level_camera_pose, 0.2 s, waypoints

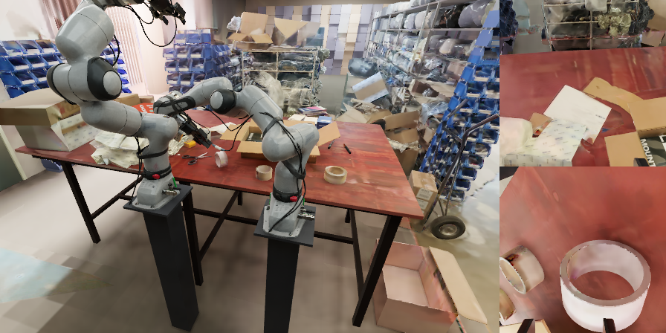R -229 567 1285, 75 64 -20, -38 65 66, 48. L -340 -24 1326, 26 61 75, 95 0 -33, 89. Camera 703, 0 48 88, 100 0 0
R443642571575564480462565566048 L415494582526561575595500467089

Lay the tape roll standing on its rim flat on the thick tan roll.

R445646567575564480462565566049 L415494582526562574595500468089
